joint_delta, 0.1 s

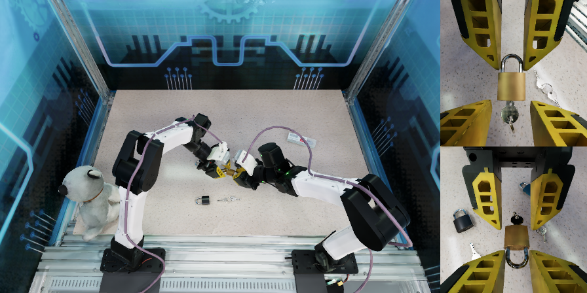R joints 35 86 39 4 -22 -20, 273 -33 95, 33 70 -64, 90 -43 0, 20. L joints -26 121 86 -52 52 86, 295 12 81, -34 -70 -62, -91 42 2, 35. Camera -166 19 938, 55 1 -83, 1 -100 -1

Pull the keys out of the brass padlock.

R500500500500500500480 L503488503490494503499
